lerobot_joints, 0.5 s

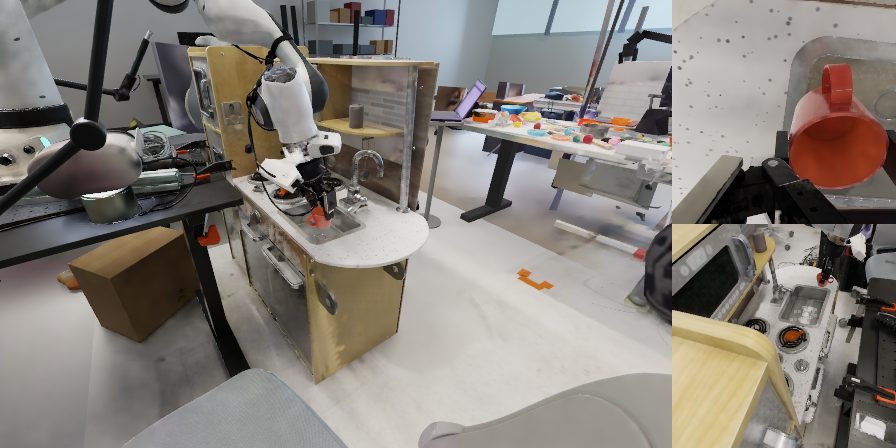R joints 7 64 -39 -104 90 143 -100, 530 -329 77, 23 2 -97, -14 99 -1, 58. Camera 186 -949 447, 46 74 -49, 85 -53 0
{"j1.pos": 6.9, "j2.pos": 64.3, "j3.pos": -39.4, "j4.pos": -103.8, "j5.pos": 89.8, "j6.pos": 142.5, "j7.pos": -99.7, "grip.pos": 67}

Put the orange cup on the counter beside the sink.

{"j1.pos": -1.9, "j2.pos": 67.8, "j3.pos": -39.9, "j4.pos": -97.8, "j5.pos": 87.6, "j6.pos": 137.7, "j7.pos": -104.8, "grip.pos": 21}
